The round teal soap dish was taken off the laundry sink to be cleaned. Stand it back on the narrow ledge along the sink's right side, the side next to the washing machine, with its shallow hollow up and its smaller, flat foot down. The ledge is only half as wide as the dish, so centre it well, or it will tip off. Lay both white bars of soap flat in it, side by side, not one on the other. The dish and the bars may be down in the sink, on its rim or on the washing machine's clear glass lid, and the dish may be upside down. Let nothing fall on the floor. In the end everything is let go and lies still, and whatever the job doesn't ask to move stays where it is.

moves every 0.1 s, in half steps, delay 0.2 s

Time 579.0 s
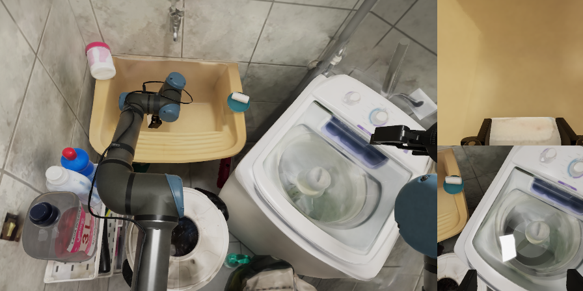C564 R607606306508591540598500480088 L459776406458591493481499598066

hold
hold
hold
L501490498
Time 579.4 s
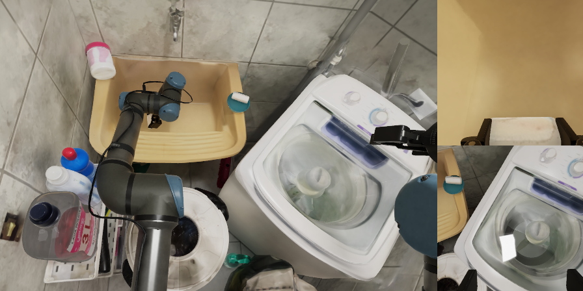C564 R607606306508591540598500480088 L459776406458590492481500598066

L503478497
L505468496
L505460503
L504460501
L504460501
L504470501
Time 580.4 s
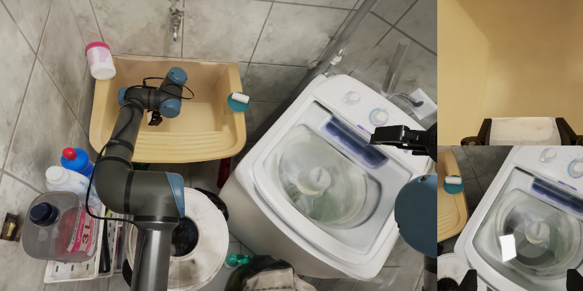C564 R607606306508591540598500480088 L460768405458590492481501598066

L501494504
L501496504
L501496502
hold
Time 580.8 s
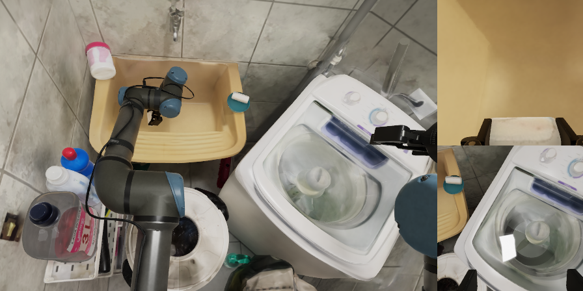C564 R607606306508591540598500480088 L460767405458590492481500598066

hold
hold
hold
L510490506501504498490
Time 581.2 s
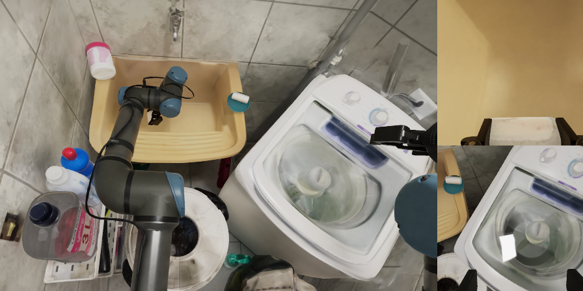C564 R607606306508591540598500480088 L460767405458590492481500598066

L539466512503516497490
L583432520505534495490
L627396524509552493490
L662366523510566491490
L684344512512574492490
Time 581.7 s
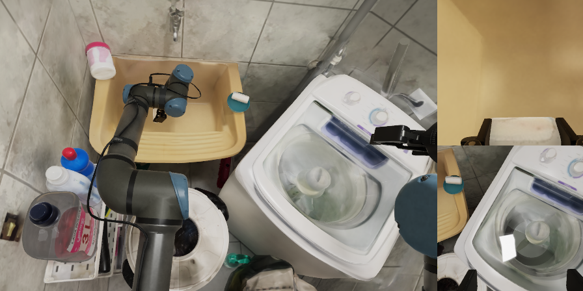C564 R607606306508591540598500480088 L470759408460592500494498600066

L696330496513580496490
L700326479516582499490
L693330462517580501490
L675344451516574504490
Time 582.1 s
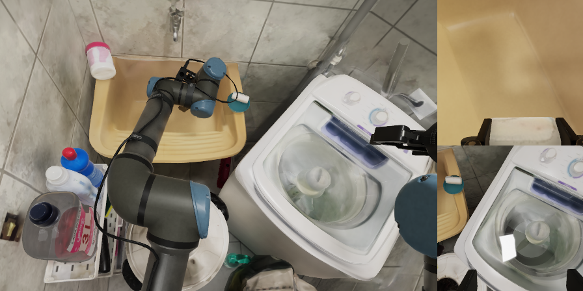C564 R607606306508591540598500480088 L508727409471592527546488588066

L647366446514562504490
L611396452512548505490
L567436466509530502490
L529472484504514501490
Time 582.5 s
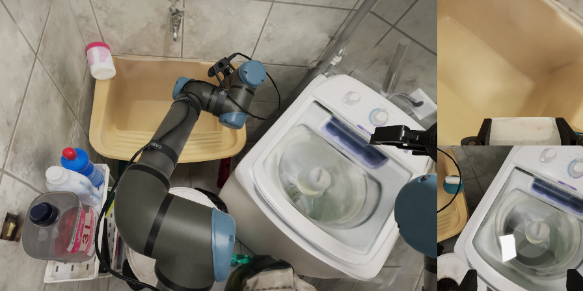C564 R607606306508591540598500480088 L536701400484588545577482561066

L507494496
hold
hold
hold
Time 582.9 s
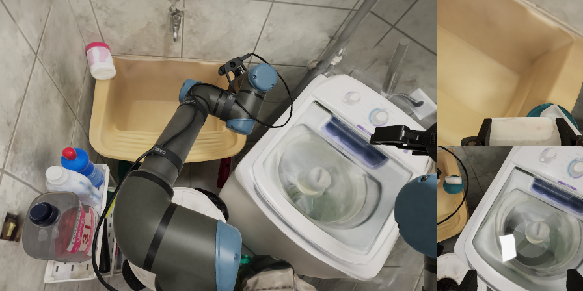C564 R607606306508591540598500480088 L540697398487587548581481556066

hold
L500504500499504502490
L504506501499510502490
L511510501497520505490
L519514501496530507490
L521520502494540510490
L526520503494546510490
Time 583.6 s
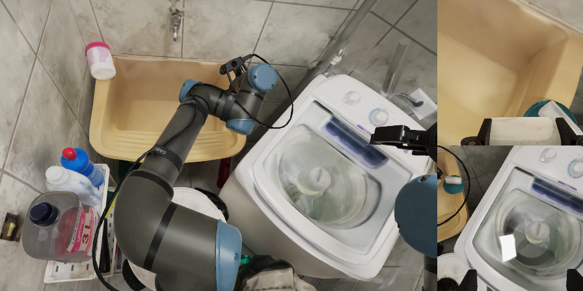C564 R607606306508591540598500480088 L541698398489587548587485547066

L530518504496552509490
L530520502497554511490
L530520502499556513490
L527522501499554513490
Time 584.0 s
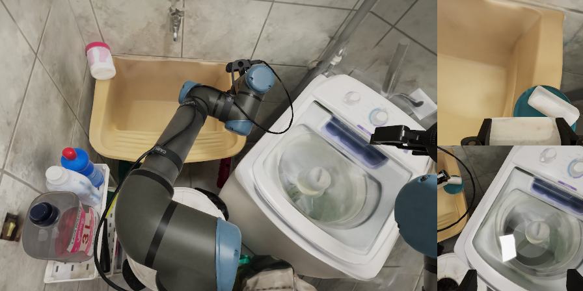C564 R607606306508591540598500480088 L547701399499588548598492518066

L525520501501550510490
L523518500501546510490
L521514500502538508490
L515512500502530506490
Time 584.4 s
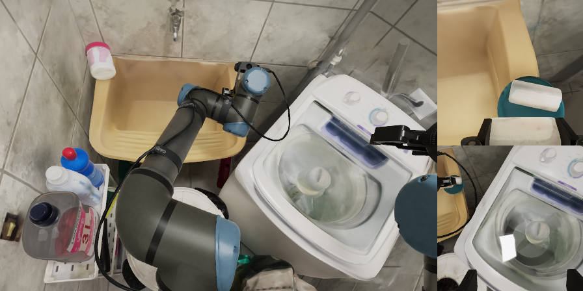C564 R607606306508591540598500480088 L552704399508588547599499485066

L508508500501518504490
L502506499501508502490
L500504500
hold
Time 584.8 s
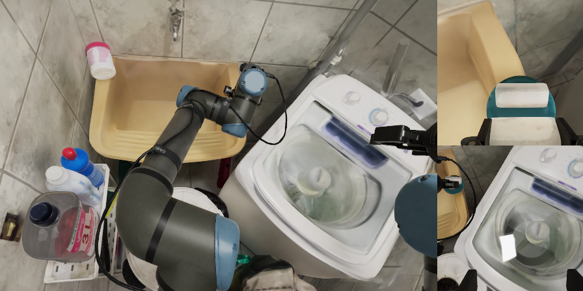C564 R607606306508591540598500480088 L554706399512588546596502471066

hold
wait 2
L501510502
L502516506
L502518508
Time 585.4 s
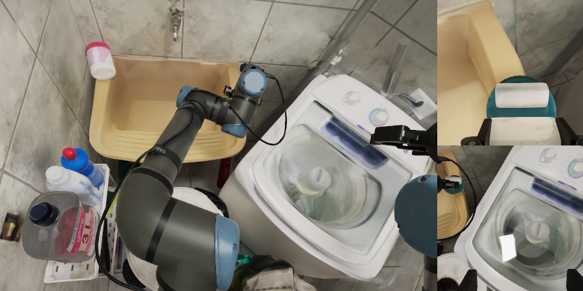C564 R607606306508591540598500480088 L554706399512588547596502471066

L503514510
L502512508
L502510508
L502508508
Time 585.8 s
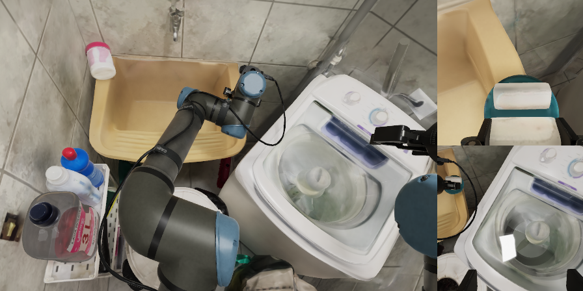C564 R607606306508591540598500480088 L555710400512588546596502471066

L502508508
L502508506
L502506506
L501502504
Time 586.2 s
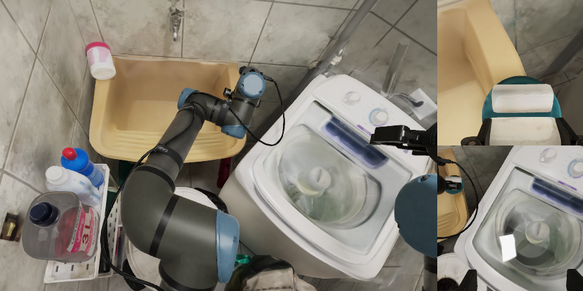C564 R607606306508591540598500480088 L555712401512588546596502471066

L501502502
L498502501
L498504501
L500506500
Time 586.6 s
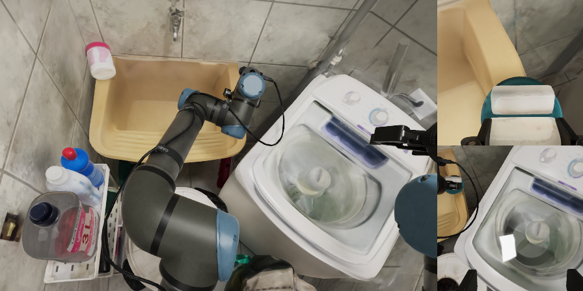C564 R607606306508591540598500480088 L555712402512588546596502471066

L501506502
L500506500
L498506501
L499504502
